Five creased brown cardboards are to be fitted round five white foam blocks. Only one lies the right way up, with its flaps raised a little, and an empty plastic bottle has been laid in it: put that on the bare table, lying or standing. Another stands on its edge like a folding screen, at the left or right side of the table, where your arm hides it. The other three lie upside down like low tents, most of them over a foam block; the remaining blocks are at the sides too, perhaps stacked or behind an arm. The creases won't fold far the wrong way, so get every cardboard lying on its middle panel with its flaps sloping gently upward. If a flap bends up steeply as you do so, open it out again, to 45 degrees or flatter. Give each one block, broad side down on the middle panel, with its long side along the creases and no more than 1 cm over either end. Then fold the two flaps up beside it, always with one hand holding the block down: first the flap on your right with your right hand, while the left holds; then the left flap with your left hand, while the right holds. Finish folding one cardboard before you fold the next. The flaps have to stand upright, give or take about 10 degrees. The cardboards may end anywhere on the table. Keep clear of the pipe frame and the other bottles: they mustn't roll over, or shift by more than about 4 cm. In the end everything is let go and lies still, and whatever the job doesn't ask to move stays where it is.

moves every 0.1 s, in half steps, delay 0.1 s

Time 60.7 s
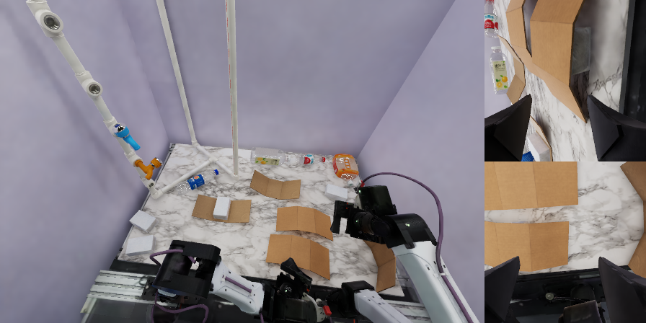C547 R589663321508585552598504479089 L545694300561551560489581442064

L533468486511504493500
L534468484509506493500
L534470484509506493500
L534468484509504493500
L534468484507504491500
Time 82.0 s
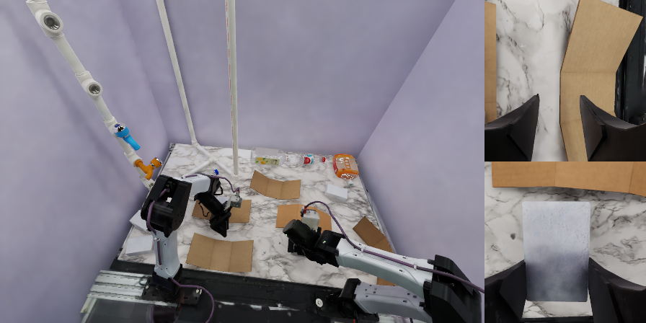C547 R557699323508580560599500487060 L485702336567560456491448415046

hold
hold
hold
R498474514
R495446527500502500500
R490410551
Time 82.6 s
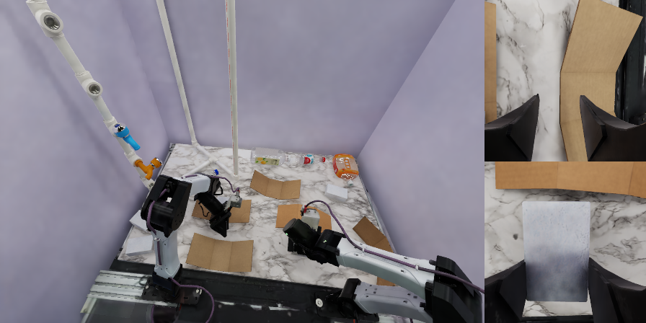C547 R557697324508579560599500487060 L485702336567560456491448415046

R489394564500502498500
R492404573495500492500
R495420577491500489500
R497452577489498489500
R494474575489498489500
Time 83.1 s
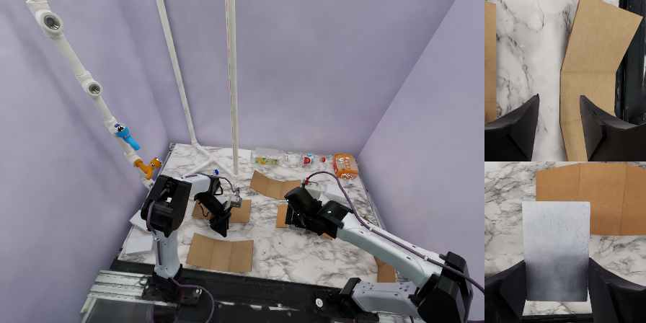C547 R553674341508577564598505483060 L485702336567560456491448415046

R492492571489498491500
R486508576491498493500
R483520582494498497500
R483530586
R485524562
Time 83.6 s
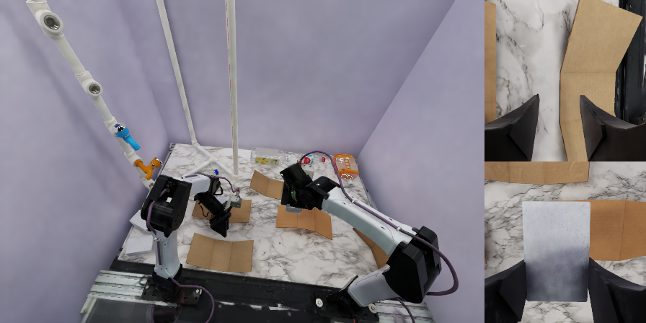C547 R552671356512579560598500481060 L485702336567560456491448415046

R479526569502498502500
R476530573
R474538591
R480536575504500504500
R480538575
